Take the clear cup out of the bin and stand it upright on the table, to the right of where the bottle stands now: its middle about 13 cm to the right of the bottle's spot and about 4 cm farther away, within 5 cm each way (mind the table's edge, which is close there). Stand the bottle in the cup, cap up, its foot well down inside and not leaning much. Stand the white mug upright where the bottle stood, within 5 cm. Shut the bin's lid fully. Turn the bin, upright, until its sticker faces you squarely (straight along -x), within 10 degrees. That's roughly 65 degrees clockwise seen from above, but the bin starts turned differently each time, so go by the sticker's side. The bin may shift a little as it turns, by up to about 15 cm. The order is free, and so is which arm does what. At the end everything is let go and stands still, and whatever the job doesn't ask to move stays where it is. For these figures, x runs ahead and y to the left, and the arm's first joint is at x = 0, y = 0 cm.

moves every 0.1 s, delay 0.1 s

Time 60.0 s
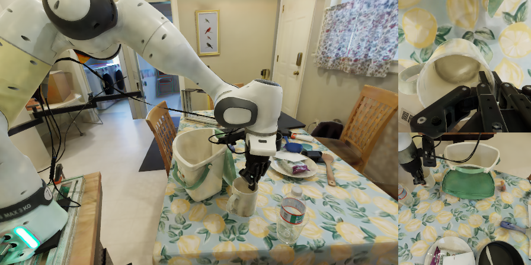C525 R540614371495600499581504558006e440487371

R524528503501503495494
R523525503501502495494
R523522503501502495494
R522519503501502495494
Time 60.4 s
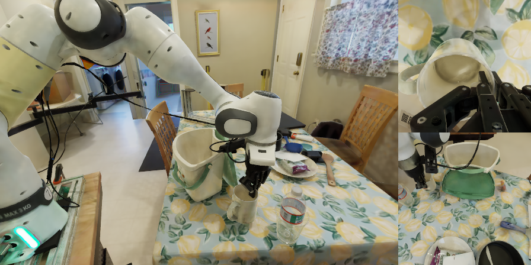C525 R540621370496600499582504558006e442491372

R522516503502502495494
R521515503502502495494
R521515503502502495494
R520515503502502496494
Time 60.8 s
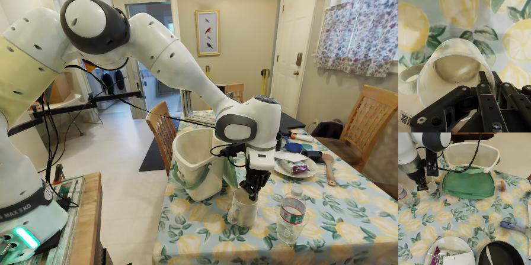C525 R541624370496600499582504557006e443494372

R520513503501501496494
R520510503501501495494
R520508503501501495494
R520506503502501495494
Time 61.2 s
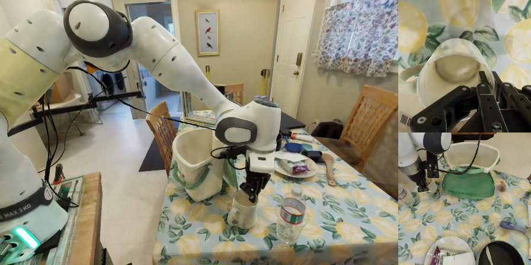C525 R541626370496600498582504557006e444495372

R519506503502502496494
R519506503502502496494
R517506502501501496494
R512505501
